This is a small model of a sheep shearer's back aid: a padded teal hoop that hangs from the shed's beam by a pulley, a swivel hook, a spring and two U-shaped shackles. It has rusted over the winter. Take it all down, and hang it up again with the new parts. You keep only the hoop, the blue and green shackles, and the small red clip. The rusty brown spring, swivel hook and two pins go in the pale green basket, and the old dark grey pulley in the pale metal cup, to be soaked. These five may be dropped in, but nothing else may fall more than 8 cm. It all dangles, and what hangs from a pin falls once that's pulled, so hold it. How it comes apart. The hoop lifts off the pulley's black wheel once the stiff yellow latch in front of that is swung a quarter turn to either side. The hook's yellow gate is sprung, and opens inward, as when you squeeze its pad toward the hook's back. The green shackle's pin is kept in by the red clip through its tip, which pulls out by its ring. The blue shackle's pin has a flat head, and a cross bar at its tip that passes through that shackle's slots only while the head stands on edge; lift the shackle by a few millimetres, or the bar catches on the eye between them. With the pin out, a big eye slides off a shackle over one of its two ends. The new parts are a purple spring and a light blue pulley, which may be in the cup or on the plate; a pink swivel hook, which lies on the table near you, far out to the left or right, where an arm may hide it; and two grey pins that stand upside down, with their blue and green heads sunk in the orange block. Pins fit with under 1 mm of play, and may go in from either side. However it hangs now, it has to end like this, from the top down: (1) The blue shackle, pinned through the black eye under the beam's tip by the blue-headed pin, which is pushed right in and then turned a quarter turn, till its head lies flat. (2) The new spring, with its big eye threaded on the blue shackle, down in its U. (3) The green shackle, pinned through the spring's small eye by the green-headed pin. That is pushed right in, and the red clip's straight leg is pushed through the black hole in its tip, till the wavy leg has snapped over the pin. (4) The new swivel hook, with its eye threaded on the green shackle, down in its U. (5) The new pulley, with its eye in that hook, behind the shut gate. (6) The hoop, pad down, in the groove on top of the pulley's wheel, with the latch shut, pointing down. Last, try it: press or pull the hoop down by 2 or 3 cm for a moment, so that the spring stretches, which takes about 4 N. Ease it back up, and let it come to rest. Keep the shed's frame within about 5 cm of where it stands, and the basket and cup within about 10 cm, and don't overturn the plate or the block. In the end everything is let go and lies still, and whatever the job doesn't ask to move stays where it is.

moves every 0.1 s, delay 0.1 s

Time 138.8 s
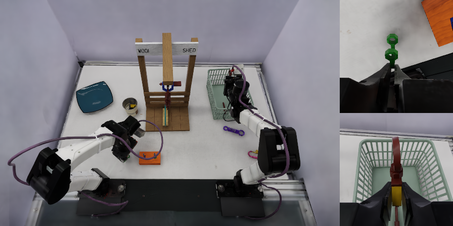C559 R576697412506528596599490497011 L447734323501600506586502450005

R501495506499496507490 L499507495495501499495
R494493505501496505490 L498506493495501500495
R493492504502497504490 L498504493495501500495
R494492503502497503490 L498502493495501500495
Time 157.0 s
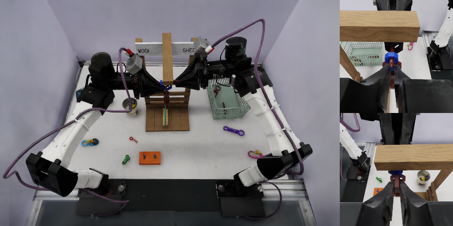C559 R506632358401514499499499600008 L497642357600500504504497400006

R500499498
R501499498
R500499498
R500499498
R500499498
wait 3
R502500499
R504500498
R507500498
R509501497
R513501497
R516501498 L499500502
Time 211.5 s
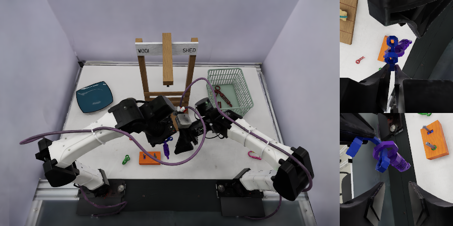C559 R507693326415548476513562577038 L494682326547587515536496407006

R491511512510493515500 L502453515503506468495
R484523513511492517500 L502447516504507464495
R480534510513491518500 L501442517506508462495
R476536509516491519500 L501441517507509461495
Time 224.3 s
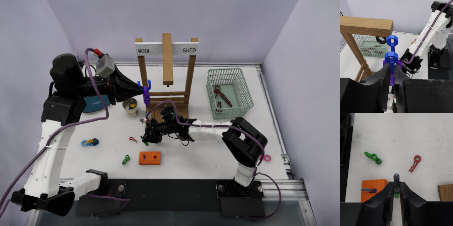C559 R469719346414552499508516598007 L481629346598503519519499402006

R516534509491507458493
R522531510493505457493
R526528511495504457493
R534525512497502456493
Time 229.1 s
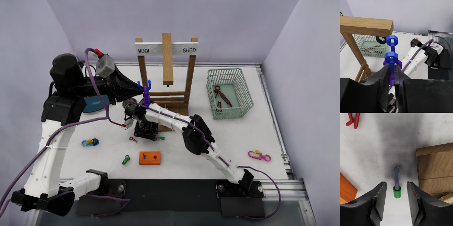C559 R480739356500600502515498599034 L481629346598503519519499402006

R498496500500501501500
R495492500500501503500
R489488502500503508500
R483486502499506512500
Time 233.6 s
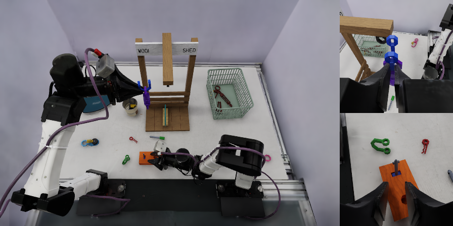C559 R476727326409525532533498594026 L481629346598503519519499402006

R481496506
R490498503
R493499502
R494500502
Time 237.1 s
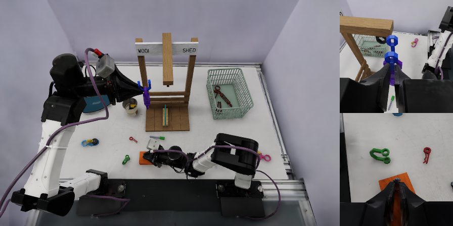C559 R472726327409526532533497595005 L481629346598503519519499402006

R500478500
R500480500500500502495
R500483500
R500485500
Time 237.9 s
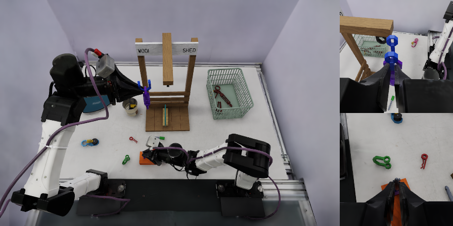C559 R472719327409526532533497595005 L481629346598503519519499402006

R499491500
R499490500
R499489501501500503495
R499490501501500503495
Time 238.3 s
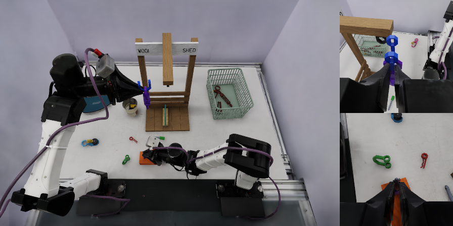C559 R472719327409526532533497595005 L481629346598503519519499402006

R499493501
R499496500
hold
hold
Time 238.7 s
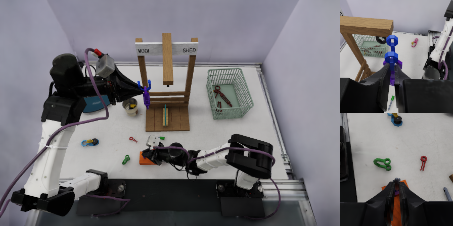C559 R472717327409525532533497595005 L481629346598503519519499402006

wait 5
R501501500500500499495
R503504500499500496495
R500505505500501491495
R498507510501502487495
R496512516503503479495
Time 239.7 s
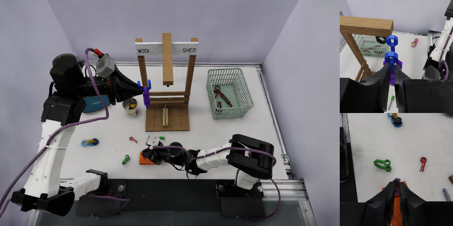C559 R470715328409526532532496595005 L481629346598503519519499402006

R499519521503504473495
R504529524503504464495
R509538527502504458495
R519551525500503452495
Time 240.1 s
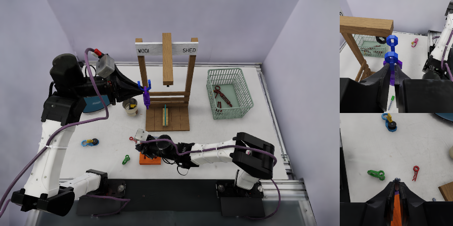C559 R463709334414537536533486593005 L481629346598503519519499402006

R528562521498502447495
R539566512496500444495
R544562507494499443495
R549555502492497444495
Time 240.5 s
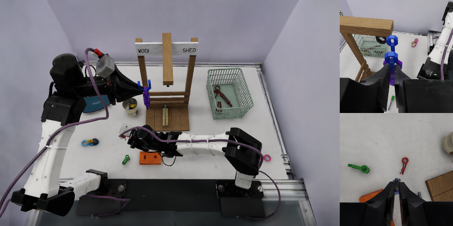C559 R462716340434566537526474593005 L481629346598503519519499402006

R552549500490496445495
R557544497488496445495
R560540496486496446495
R563535496483499448495
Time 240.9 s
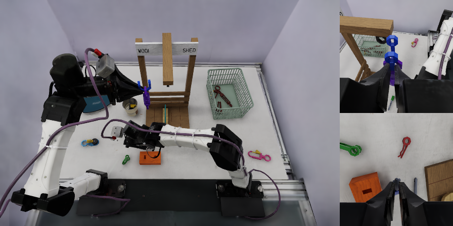C559 R465722341461587530512473596005 L481629346598503519519499402006

R565532496480501449495
R564529498479504453495
R563527497478506457495
R560527495478508463495
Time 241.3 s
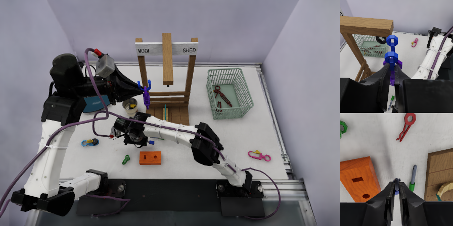C559 R470727345491598520508481598005 L481629346598503519519499402006

R554525494479508469495
R546524492482508475495
R539523491485507479495
R534522488487506482495
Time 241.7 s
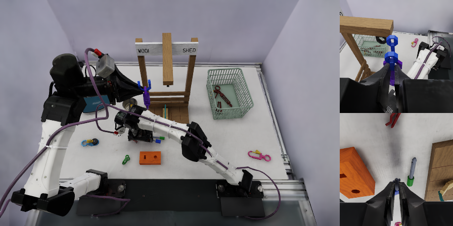C559 R476732348507599509511490599005 L481629346598503519519499402006

R529521487489505485495
R528521487490504486495
R527520488491504487495
R528521488492503487495
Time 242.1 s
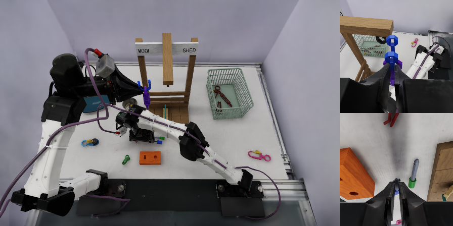C559 R477734348509599506512492599005 L481629346598503519519499402006

R527519488492503487495
R524515490493503489495
R521509491494503491495
R521509492494503490495
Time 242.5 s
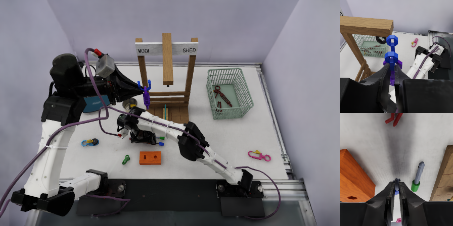C559 R478737347512599505512493599005 L481629346598503519519499402006

R522508491493503490495
R522506491493503490495
R520506492494503491495
R519506492495503491495
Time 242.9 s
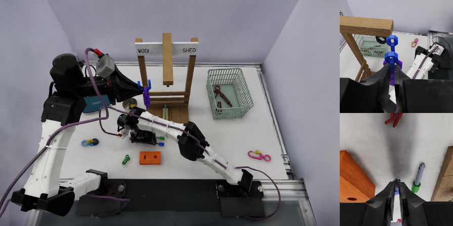C559 R480738347513599503513495599005 L481629346598503519519499402006

R515507493496502493495
R510506494497501495495
R505505496498500497495
R501502499
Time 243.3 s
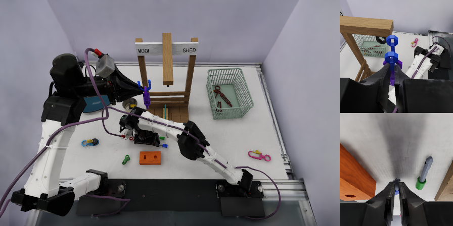C559 R484739345520598499515498599005 L481629346598503519519499402006

hold
R498499501
R497498502
R497498502
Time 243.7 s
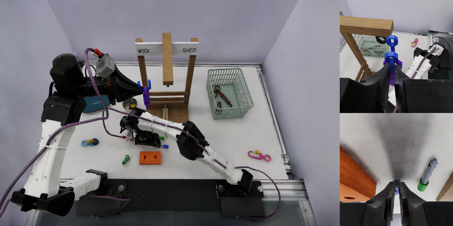C559 R484740345521598499515498599005 L481629346598503519519499402006

R497498502
R497498502
R497498502
R497498502
R497498502
R497498502501499501528
R498498501501499501528
R496500502501499502525
R496502501
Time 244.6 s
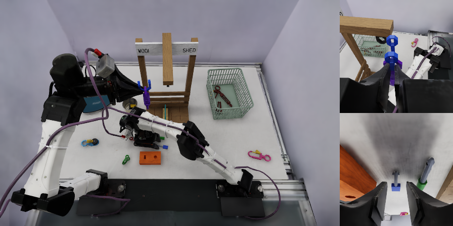C559 R483739345520598499515498599032 L481629346598503519519499402006

R494499502501500505500
R492495502502500508500
R488492502503502514500
R484484503504503520500
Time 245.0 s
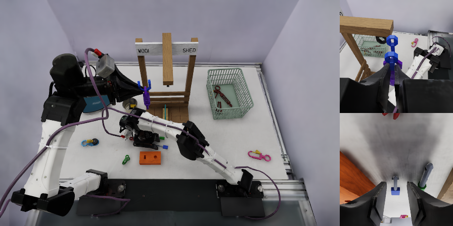C559 R483742345518598500515498599032 L481629346598503519519499402006

R475473506505506529500
R467470509506508536500
R461471512506510541500
R458474512506511544500
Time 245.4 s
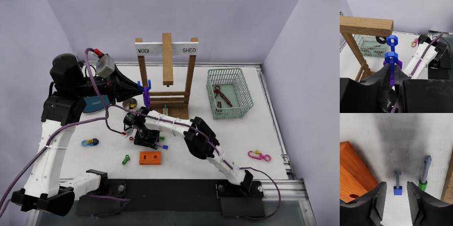C559 R481736345495600502521499598032 L481629346598503519519499402006

R456476513506509546500
R456476514507507547500
R459475515509503547500
R462472516511500546500
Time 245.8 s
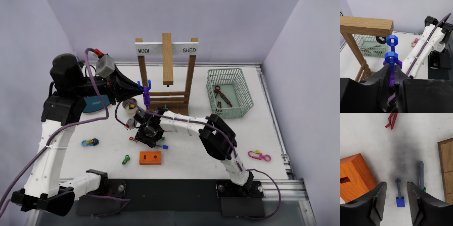C559 R477735347467594507528503596032 L481629346598503519519499402006

R469470516514496545500
R474468516518493543500
R485468516521492541500
R492467516524491539500
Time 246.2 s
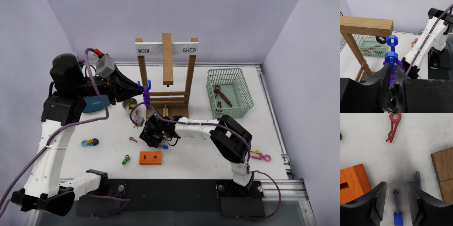C559 R476735349437576514526504596032 L481629346598503519519499402006

R503466516524492538500
R510464515524493537500
R519465509521495535500
R524465503518496534500
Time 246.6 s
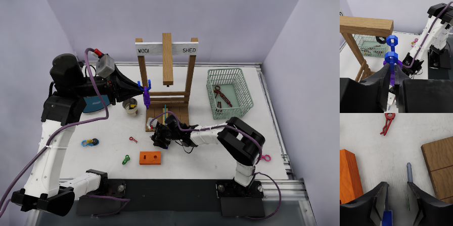C559 R485736351420556521524498597032 L481629346598503519519499402006

R527469496514497531500
R528471492511497529500
R522476486508495524500
R520483478505494519500
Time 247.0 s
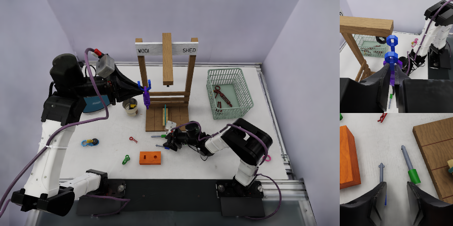C559 R498736349411538525526498597032 L481629346598503519519499402006

R512487477503493514500
R507491478502493510500
R502491486502494508500
R500491492503496506500
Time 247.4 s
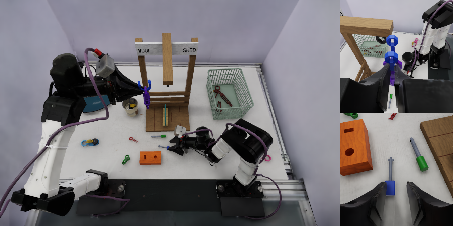C559 R501735343407531521522499598032 L481629346598503519519499402006

R500492495502497505500
R501493495502498504500
R501494495502498504500
R501495495502499504500
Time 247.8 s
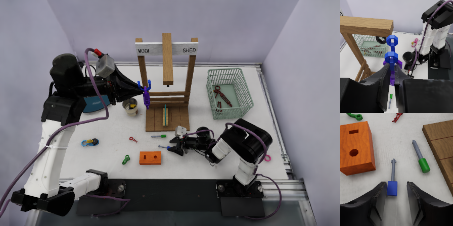C559 R501735343407530520520499598032 L481629346598503519519499402006

R501495496501499503500
R500496499
R499495500
R499497501
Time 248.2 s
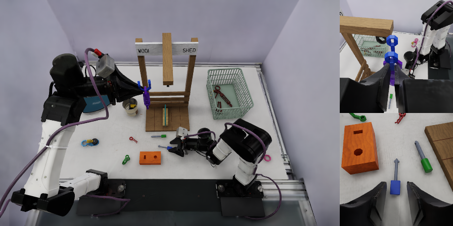C559 R501734342406527519519499598032 L481629346598503519519499402006

R499498501
hold
hold
hold
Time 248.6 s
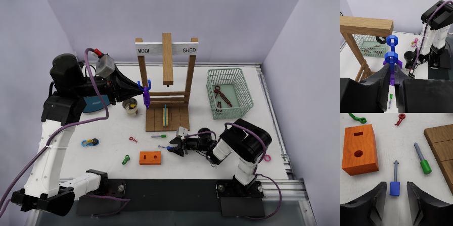C559 R501733342406527519519499598032 L481629346598503519519499402006

R509500498501503500500
R518499495502505501500
R519501494501505501500
R514498499502505501500
R504493505503504502500
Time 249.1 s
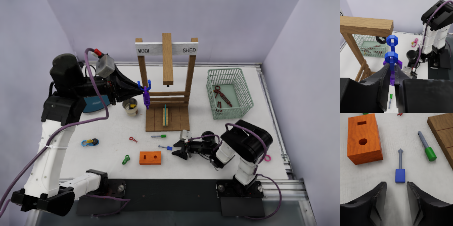C559 R506736339406529520521501598032 L481629346598503519519499402006

R501493505503503501500
R501494505502503501500
R501495505502503501500
R502498504501503500500
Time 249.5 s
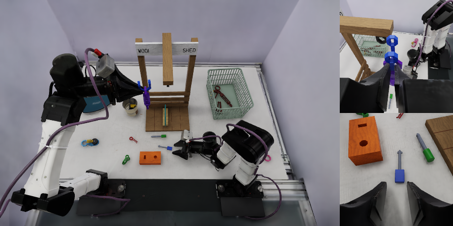C559 R506734339406527521522500598032 L481629346598503519519499402006

R502499504501503500500
R502499504
R501498504
R500498503
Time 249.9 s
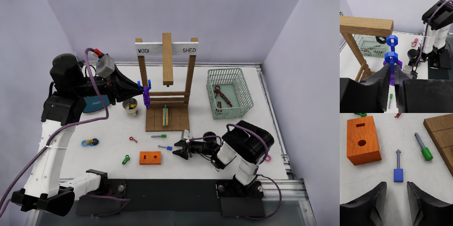C559 R507734339407527523524499597032 L481629346598503519519499402006

R500498502
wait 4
R499500500
R499500500501500500500
R497503501
R496505502
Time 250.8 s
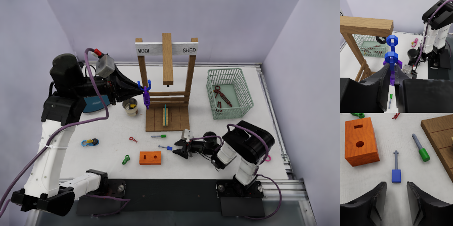C559 R507734340407526524525498597032 L481629346598503519519499402006

R492508502
R489512502
R484510502
R480506504
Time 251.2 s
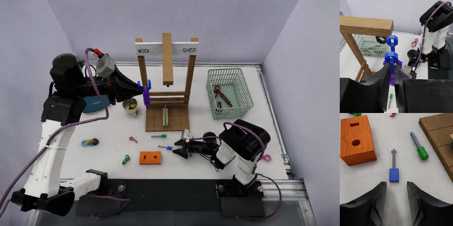C559 R506736341407527525526498597032 L481629346598503519519499402006

R481503503
R484503502
R489504501
R492505500
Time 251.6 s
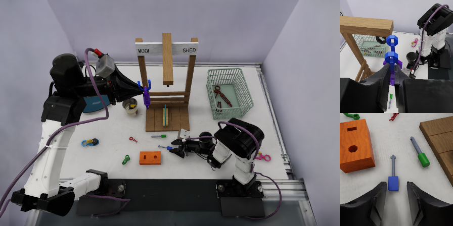C559 R503736342407526526526497597032 L481629346598503519519499402006

R493504500
R493504500
R493503499
R494504499
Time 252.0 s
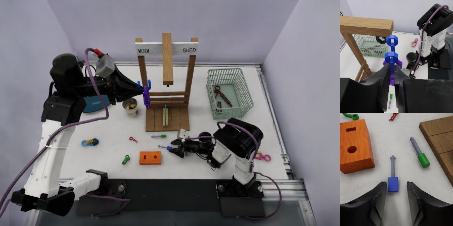C559 R502736342407526526526497596032 L481629346598503519519499402006

R495503499
R497502499
hold
hold
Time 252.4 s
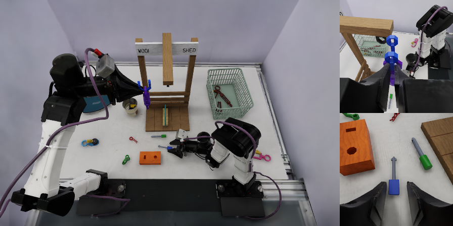C559 R501737342407526525525497597032 L481629346598503519519499402006

hold
hold
hold
R500501500499500500467 L506502499505505499495
R500501500499500500467 L511503498509509499495
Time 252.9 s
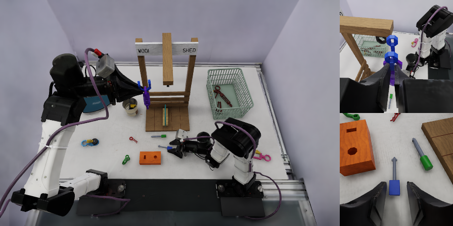C559 R501737342407526525525498597022 L481629346598503519519499402006

R500501500499500500478 L521512498509514499495
R501501500499500500483 L528519497507517500495
R501502499499500499483 L534525498504518500495
R502503499499500499483 L535528500501517501495
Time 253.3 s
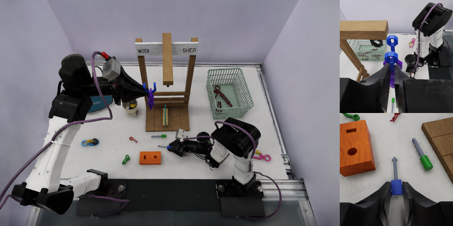C559 R501737342407526525525498597017 L487634346600502507507503400006

R502502498499499498490 L530524504499512500495
R503501497498499497490 L526520507497508500495
R503494498500498496490 L519512505498505499495
R503487498502496496490 L516506503498503499495
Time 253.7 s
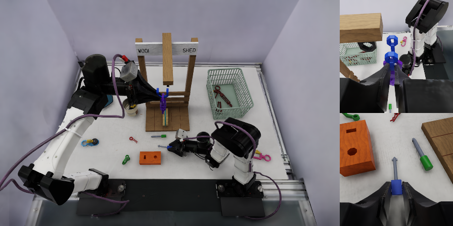C559 R501737342407527525525499597017 L495641348600503497497499400006

R502471502508494497490 L511502500
R500457505514491498490 L507501499
R501442510522489499490 L504502500
R504434513527488499490 L503502500
